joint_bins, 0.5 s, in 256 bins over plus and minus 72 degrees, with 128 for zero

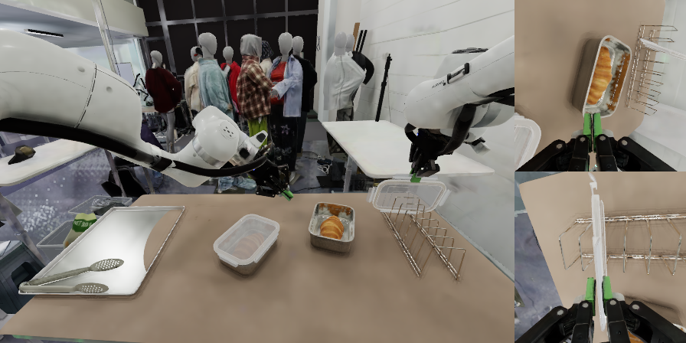R joints -6 -5 -1 -124 -1 134 95, 578 -480 182, 25 -4 -97, -95 16 -25, 7. L joints -18 22 -21 -101 -42 141 -6, 544 -96 149, 0 -67 -74, 0 -74 67, 0. Camera -42 -42 504, 91 6 -42, 4 -100 -5

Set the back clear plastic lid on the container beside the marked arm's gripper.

128 121 128 132 128 117 128 1 128 128 128 127 129 128 128 1
